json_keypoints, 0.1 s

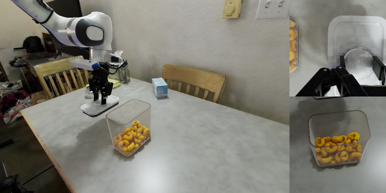R 564 143 126, -26 -4 -97, -10 99 -1, 49. Camera 273 -428 451, 63 62 -46, 68 -73 -6
{"arm": {"points": [595.0, 147.1, 242.0, 567.7, 108.2, 126.4, 560.6, 177.2, 125.8]}}

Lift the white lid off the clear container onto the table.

{"arm": {"points": [599.1, 159.0, 206.3, 570.1, 127.7, 90.3, 566.1, 186.6, 90.5]}}
